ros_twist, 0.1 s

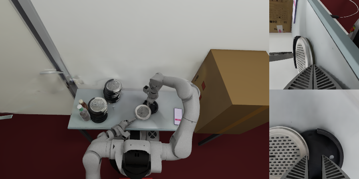R 467 -124 55, 1 0 -100, 72 -69 0, 28. L 333 10 20, 64 -66 -38, -27 28 -92, 0. Camera -152 25 1295, 53 0 -85, 4 -100 3

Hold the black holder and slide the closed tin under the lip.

right_twist: {linear: {x: 0.033, y: -0.039, z: 0.002}, angular: {x: 0.00, y: 0.00, z: 0.00}}
right_gripper: {position: 0.030}
left_twist: {linear: {x: 0.000, y: 0.000, z: 0.000}, angular: {x: 0.00, y: 0.00, z: 0.00}}
left_gripper: {position: 0.000}
